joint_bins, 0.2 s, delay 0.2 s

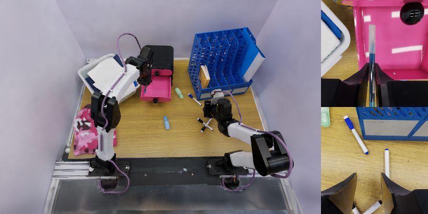R joints 12 73 20 23 1 1, 323 -235 68, 84 17 -51, 19 -98 -1, 40. L joints -25 117 111 -56 -8 -19, 434 117 162, 47 -6 -88, -8 -100 3, 10. Camera -170 42 962, 49 0 -87, -1 -100 0

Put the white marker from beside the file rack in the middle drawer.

124 129 129 126 124 126 119 128 129 129 127 128 128 4
